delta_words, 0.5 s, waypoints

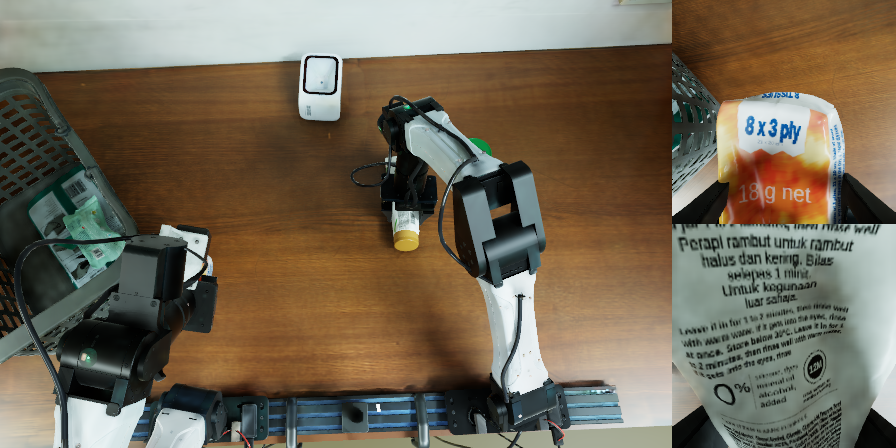R 117 883 342, -1 95 -32, 100 0 -2, 55. L -227 675 159, -7 87 48, 98 14 -12, 52. Camera 906, -2 94 35, 100 2 0

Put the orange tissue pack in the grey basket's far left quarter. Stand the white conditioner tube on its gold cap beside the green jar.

R right 0 close 40 L left 41 up 134 away 20 tipaway 4 ccw 11 tipright 2 close 40
